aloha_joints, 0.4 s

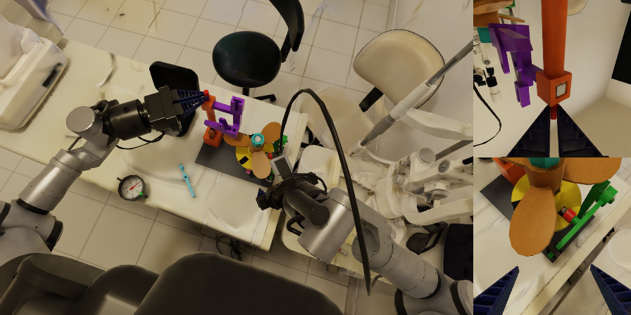R joints -46 -50 43 -134 -46 83 -56, 354 -61 104, 42 37 -83, 68 -73 2, 103. L joints -10 54 -4 -98 146 41 -1, 469 184 262, 60 -80 0, 80 60 -2, 11. Camera 163 0 786, 32 10 -94, 31 -95 0
[-0.183, 0.949, -0.064, -1.704, 2.543, 0.720, -0.021, 0.11, -0.800, -0.871, 0.748, -2.339, -0.803, 1.446, -0.977, 0.99]

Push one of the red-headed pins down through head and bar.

[-0.183, 0.949, -0.068, -1.699, 2.540, 0.723, -0.019, 0.23, -0.800, -0.871, 0.748, -2.339, -0.803, 1.446, -0.977, 1.00]
